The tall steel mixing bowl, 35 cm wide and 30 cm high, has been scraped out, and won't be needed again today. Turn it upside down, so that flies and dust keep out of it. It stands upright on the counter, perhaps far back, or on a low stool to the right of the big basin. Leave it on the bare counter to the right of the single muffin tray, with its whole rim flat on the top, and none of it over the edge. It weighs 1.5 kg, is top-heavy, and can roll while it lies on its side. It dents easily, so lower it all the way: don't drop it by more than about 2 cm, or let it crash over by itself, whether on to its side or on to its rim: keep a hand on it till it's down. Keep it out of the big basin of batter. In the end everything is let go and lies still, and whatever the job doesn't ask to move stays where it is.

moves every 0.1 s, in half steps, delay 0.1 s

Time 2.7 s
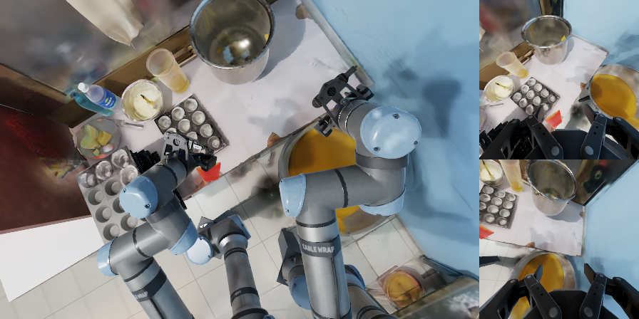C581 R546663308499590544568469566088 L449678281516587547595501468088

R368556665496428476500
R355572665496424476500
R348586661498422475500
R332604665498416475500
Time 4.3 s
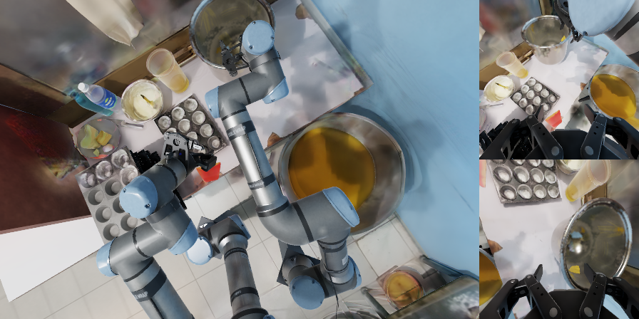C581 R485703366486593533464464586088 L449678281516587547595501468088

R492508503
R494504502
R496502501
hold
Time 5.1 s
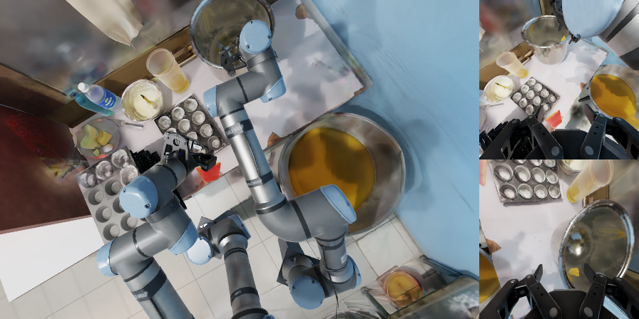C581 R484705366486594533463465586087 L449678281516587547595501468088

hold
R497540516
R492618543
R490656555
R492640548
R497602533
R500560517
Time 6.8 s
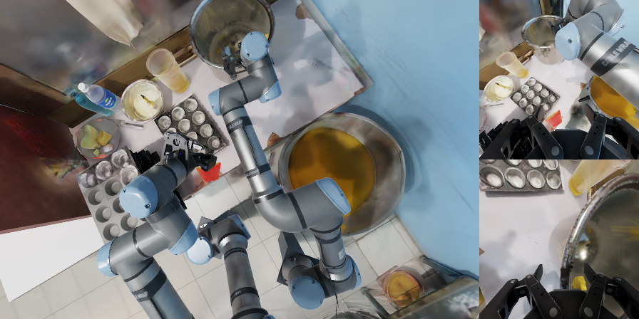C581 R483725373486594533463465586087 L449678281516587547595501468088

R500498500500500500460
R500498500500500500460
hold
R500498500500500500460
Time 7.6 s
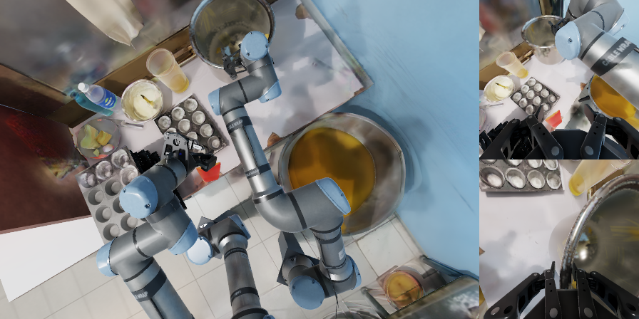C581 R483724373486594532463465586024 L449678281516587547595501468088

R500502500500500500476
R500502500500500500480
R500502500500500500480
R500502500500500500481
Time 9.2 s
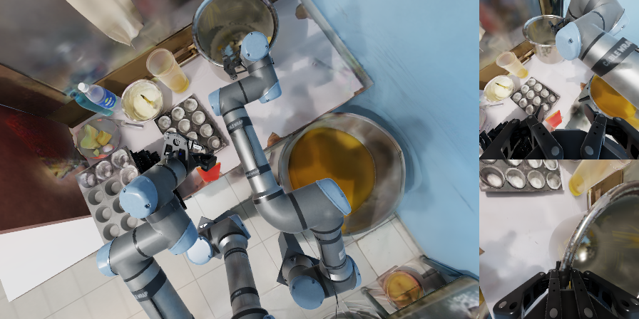C581 R483724372486594532463465586019 L449678281516587547595501468088

R516498467
R516494462495500498490
R518492462
R519492457495500498490
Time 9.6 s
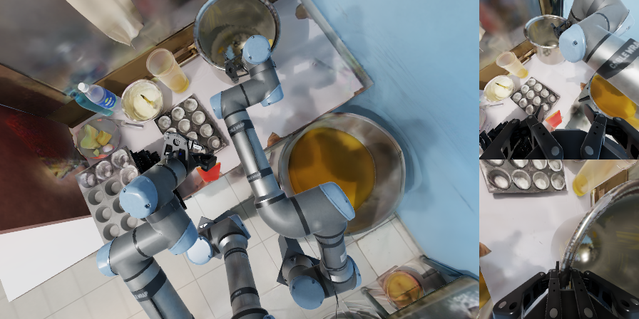C581 R485725368487594530462467587020 L449678281516587547595501468088

R520494455492500496490
R520494455495500498490
R522494454495500498490
R522494454
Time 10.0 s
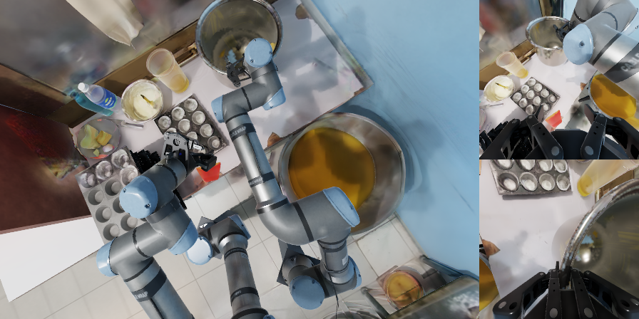C581 R487725363488595528462470587020 L449678281516587547595501468088

R522492454495500498490
R522492454
R519492459
R519494459
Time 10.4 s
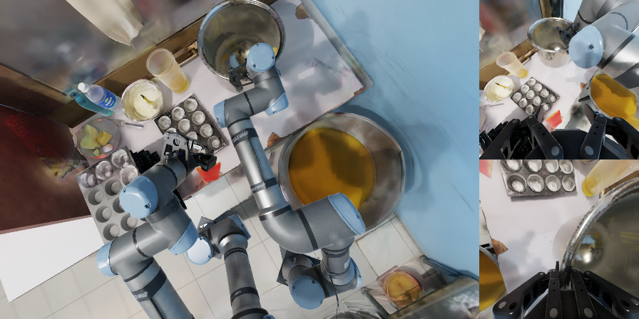C581 R489725357489596526462472588020 L449678281516587547595501468088

R519494459
R520492456
R520492455
R522492454
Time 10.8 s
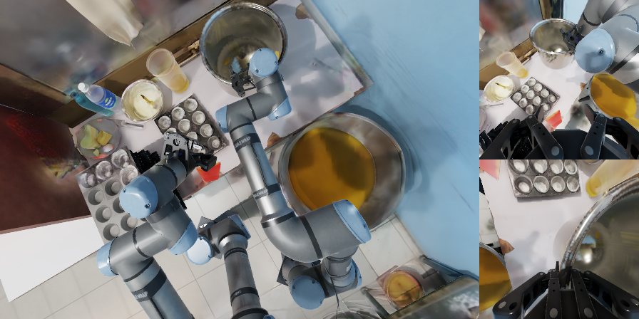C581 R491725353489596525462472588020 L449678281516587547595501468088

R522492454
R522492454
R517492464
R517494464
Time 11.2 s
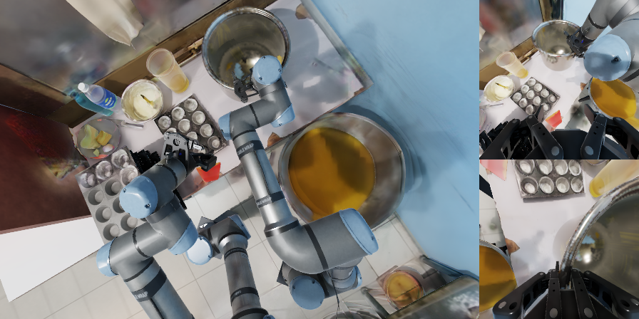C581 R494724347489596525462472588020 L449678281516587547595501468088

R517494464
R517494460
R519494457
R520494455
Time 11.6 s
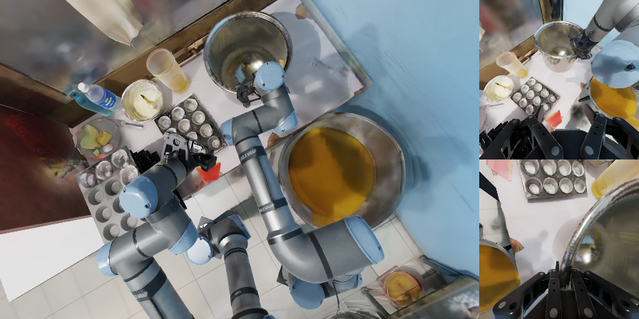C581 R496724342489596525462472588020 L449678281516587547595501468088

R520494455
R522494454
R522496454
R531468433485500495490
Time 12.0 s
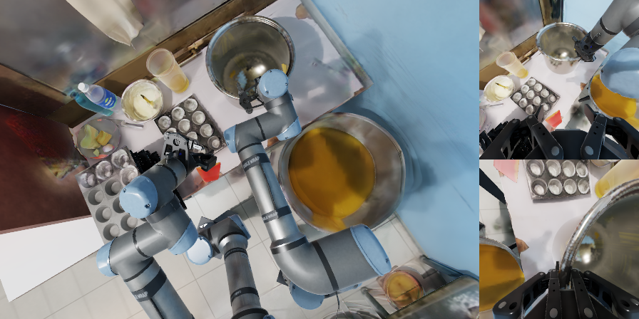C581 R498724338489596525462472588020 L449678281516587547595501468088

R540440411473500489490
R546416396457500481490
R548398391449500478490
R546390396444500475490
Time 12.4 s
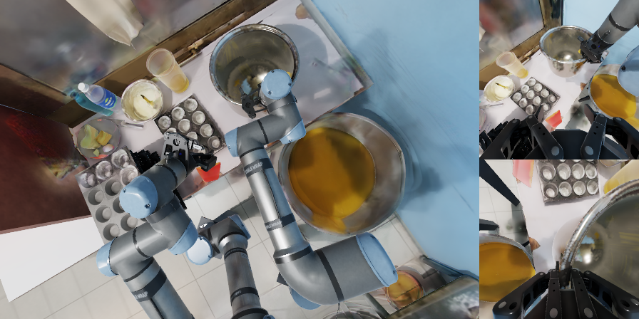C581 R503718327494599513461486591020 L449678281516587547595501468088

R543388402442500474490
R534400422445508477490
R525408440453516481490
R514428461466532487490
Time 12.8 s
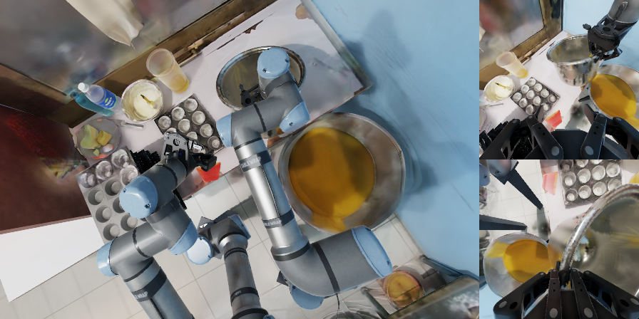C581 R508706316504599489462512592018 L449678281516587547595501468088

R505448479478544493490
R501462491486554497490
R499474498491562499490
R497480503494564500490
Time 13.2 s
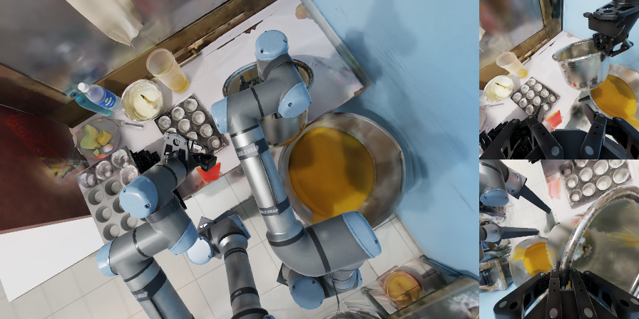C581 R508700313504598478480522596018 L449678281516587547595501468088

R496484506494566500490
R495486508494568500490
R495486510494568500490
R496486512494568502490
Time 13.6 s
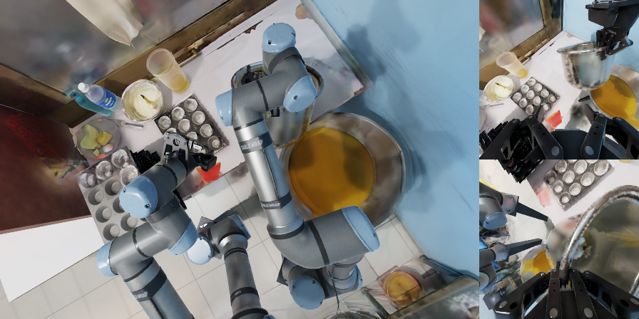C581 R508699314498597475507525597018 L449678281516587547595501468088

R495486515494568502490
R495486517494568502490
R496486518494566502490
R497488522493566505490
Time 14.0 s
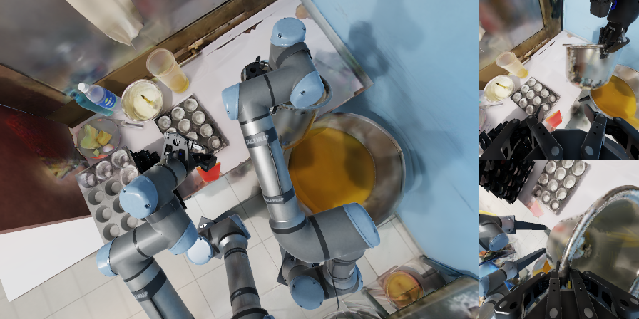C581 R507698315490596474534528590018 L449678281516587547595501468088

R496488525493566505490
R497488527494566506490
R496488529494568506490
R496488531492568507490
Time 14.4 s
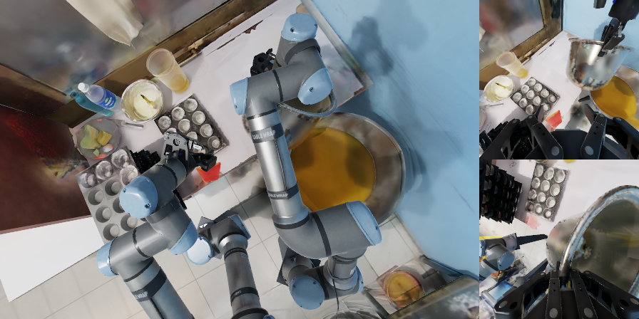C581 R507697318482595475557531576018 L449678281516587547595501468088

R497490533493568509490
R498490535493566509490
R496490537493566511490
R499492539493566511490
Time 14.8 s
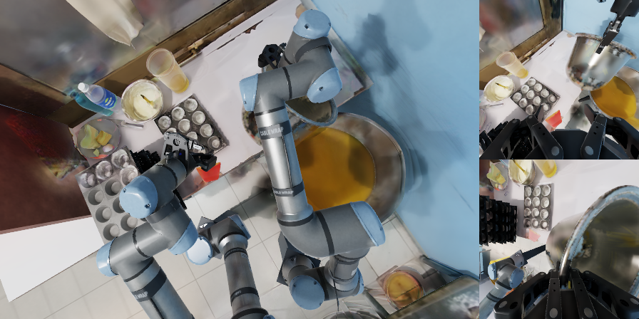C581 R507696322472593478575536556018 L449678281516587547595501468088

R497492539494566513490
R500488540497566514490
R499486543497566514490
R500488547497566516490
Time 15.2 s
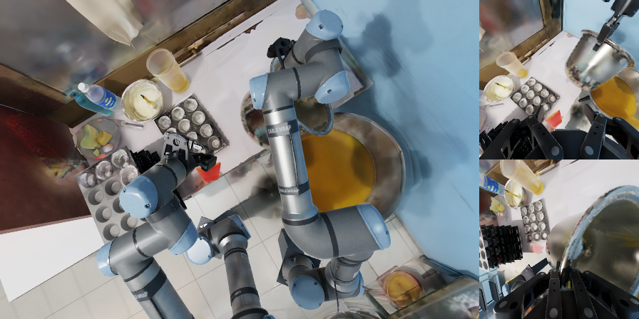C581 R507697327462591485585541533018 L449678281516587547595501468088

R501488549497566516490
R502488548500564517490
R503488550500564517490
R502488540501550515490
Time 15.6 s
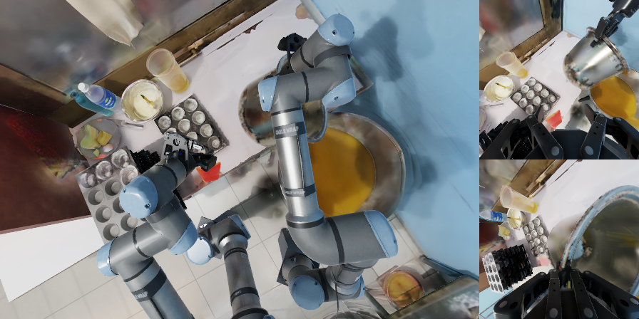C581 R507697332455589494588546511018 L449678281516587547595501468088

R502488540501548515490
R504488541503548514490
R502488535502540512490
R503488539505542513490
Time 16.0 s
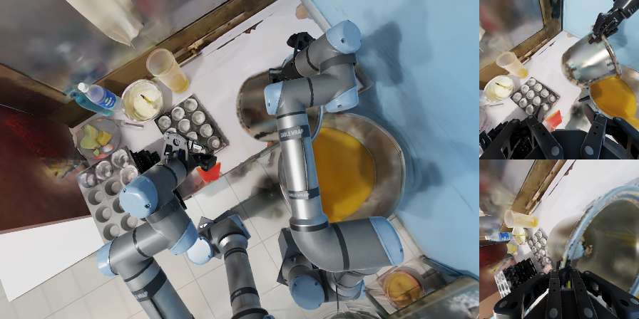C581 R507697338449586505585551490018 L449678281516587547595501468088

R504488541505544513490
R503488539505540513490
R506488540507542512490
R505488543507544514490
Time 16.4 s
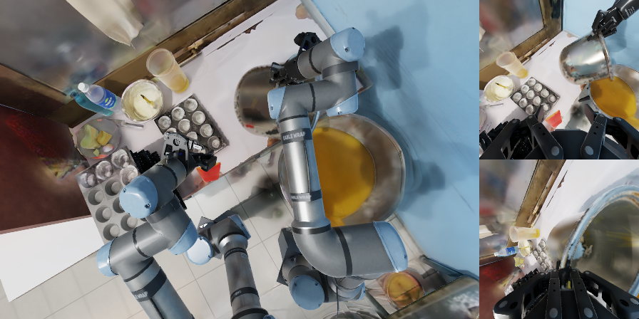C581 R508697343447583515580555476018 L449678281516587547595501468088

R506488540507542512490
R507488544507542514490
R507488544509542514490
R507488544509540514490
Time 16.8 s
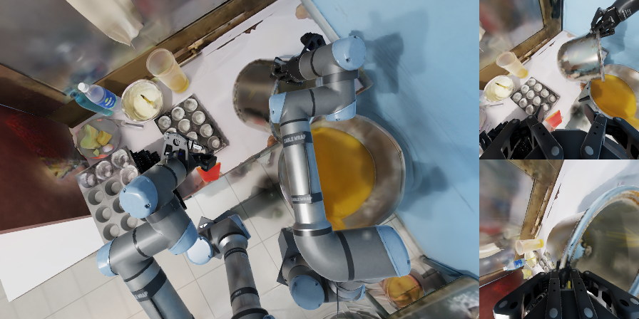C581 R509697348446580526572560463018 L449678281516587547595501468088

R508488546511542513490
R511488547511542513490
R510486545511542513490
R508486546513542512490
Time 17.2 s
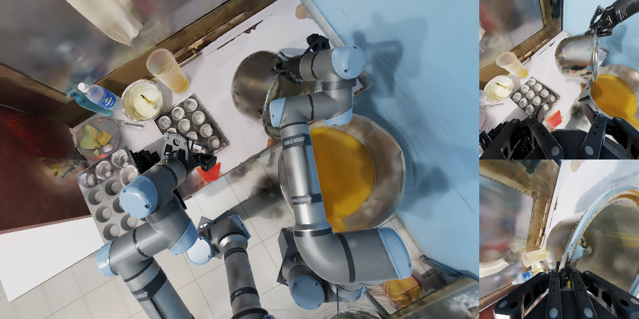C581 R510698354448577538561564454018 L449678281516587547595501468088

R508486546513540512490
R507486544513538512490
R505486537512532509490
R506484534512528509490
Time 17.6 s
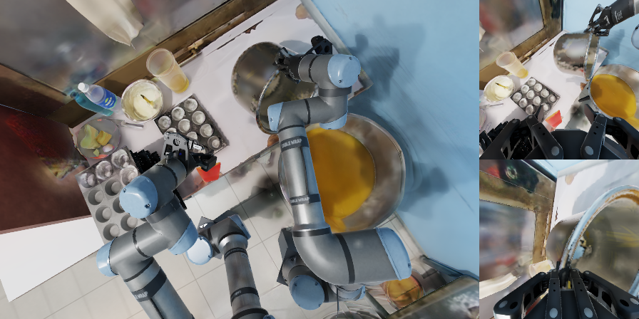C581 R511698359452573550550569447018 L449678281516587547595501468088

R505486532511526507490
R505486530511524507490
R504488528509524507490
R503490526508522505490
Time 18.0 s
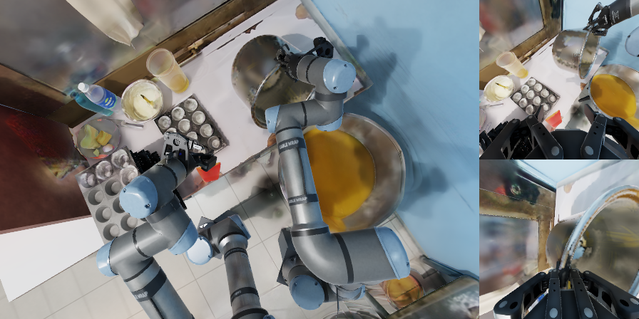C581 R512697362456570556543572445018 L449678281516587547595501468088

R502492525508518505490
R504492522508516504490
R503490520508514504490
R502490518508514504490
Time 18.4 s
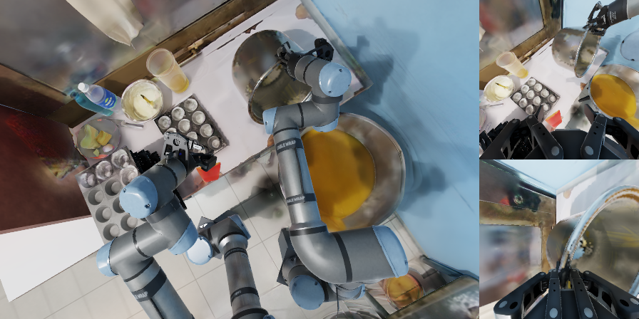C581 R513697366460567562536574443018 L449678281516587547595501468088

R502490516508512504490
R502492516506512504490
R501492515505510502490
R500492513505510502490
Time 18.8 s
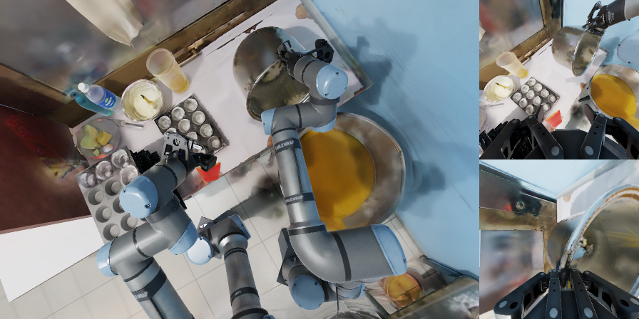C581 R514697367462566565533575443018 L449678281516587547595501468088

R500490513505508502490
R500490511505508502490
R500490511505508502490
R499490509505506502490
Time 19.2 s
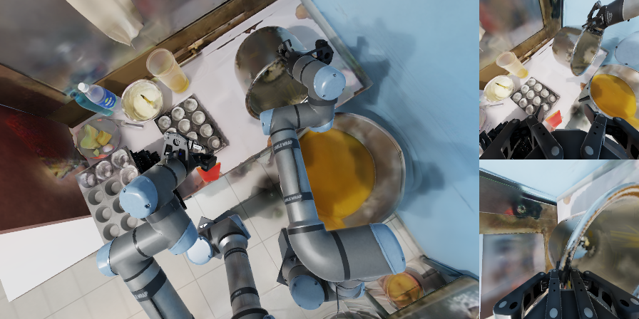C581 R514697369464564568529576443019 L449678281516587547595501468088

R498492507504506501490
R498492507504504501490
R499492509504504501490
R499490509505506502490
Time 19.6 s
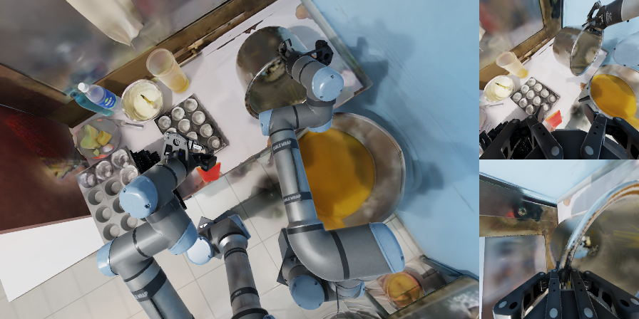C581 R515698370466564569528577443019 L449678281516587547595501468088

R499490509505506502490
R499490509505506502490
R499490509505506502490
R499490509504506501490
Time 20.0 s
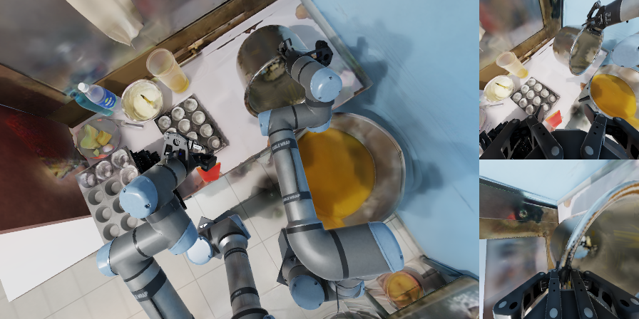C581 R515698371467563571526578443019 L449678281516587547595501468088

R498490507
R498490505
R497490503
R497490503
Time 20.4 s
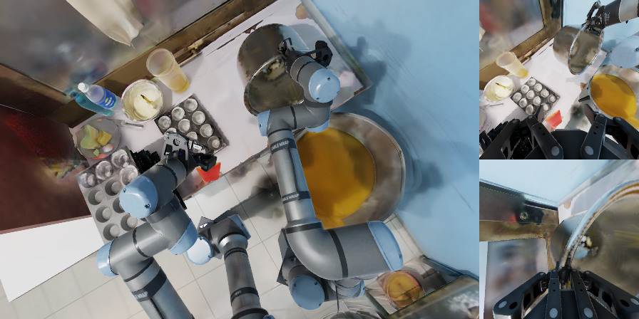C581 R515698371469562572525578443019 L449678281516587547595501468088

R496490501
R498492501
R498494501
R500494500
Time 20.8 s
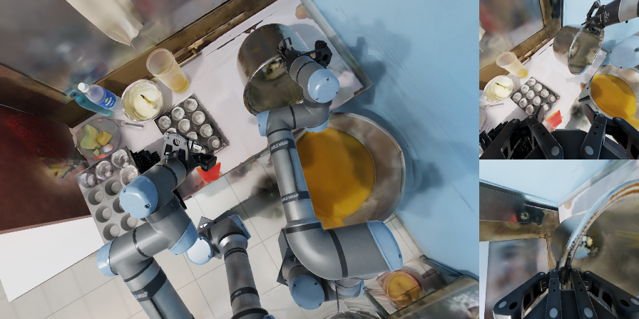C581 R515697371469562572525579443019 L449678281516587547595501468088

hold
hold
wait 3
R503500503506500504490
R503500509511500507490
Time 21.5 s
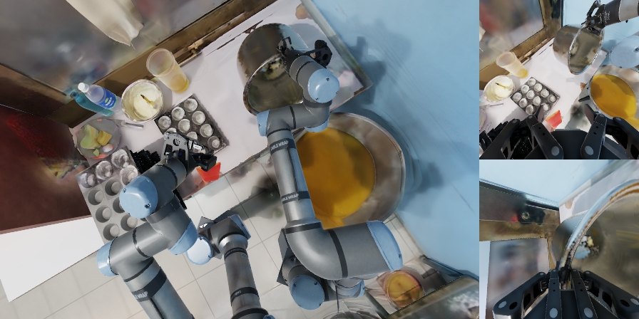C581 R514696371469561572525579444019 L449678281516587547595501468088

R507500519523500511490
R510506526533500516490
R510512535543500519490
R512514538551500522490
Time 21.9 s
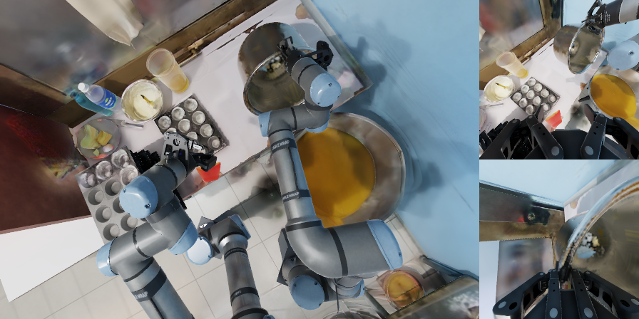C581 R515695374466551579521586453021 L449678281516587547595501468088

R514514540556500525490
R515516541558500526490
R517518541561500527490
R518518538561500527490
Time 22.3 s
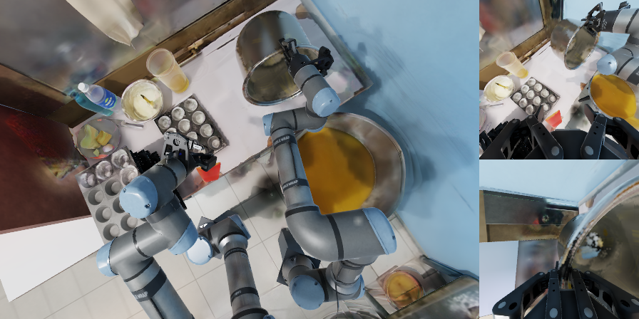C581 R516696379462531587512595472021 L449678281516587547595501468088

R520516537563500526490
R519516536563500528490
R520520533563500528490
R522522530561500529478
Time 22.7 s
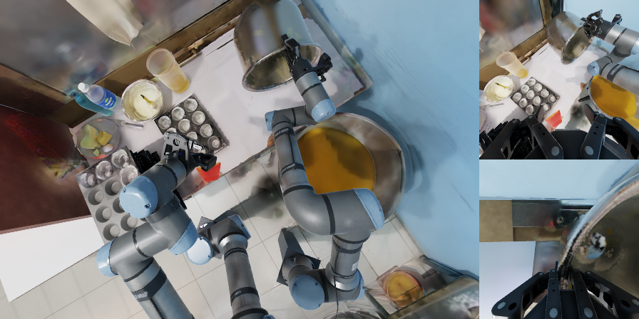C581 R518697384460499592500600501024 L449678281516587547595501468088

R524524519558500526476
R528526507554500525474
R528524488540500517473
R527524475527500511473
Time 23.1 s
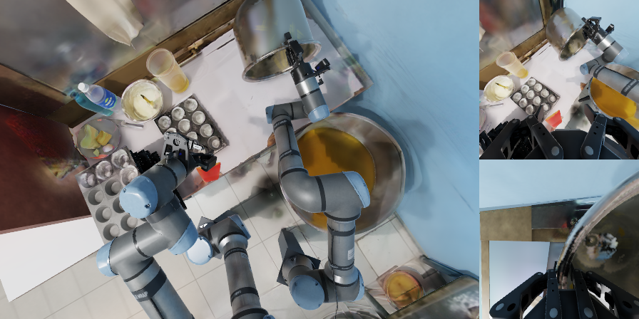C581 R521699386461473588489596524026 L449678281516587547595501468088

R526522465515500507490
R524520460510500505490
R521520458505500502490
R519518459
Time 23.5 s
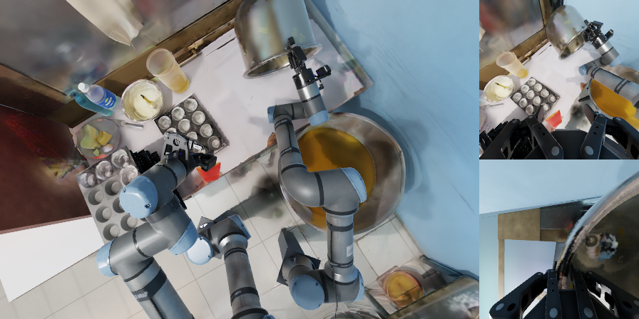C581 R524700382462466586486594532026 L449678281516587547595501468088

R519518459501502502490
R521518458501502502490
R521518458
R523518458503500501490
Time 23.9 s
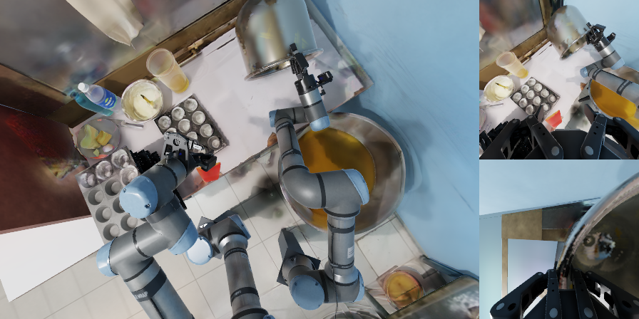C581 R526701377462464585486593533025 L449678281516587547595501468088

R523518458
R522518460
R522520460501500502490
R522520460
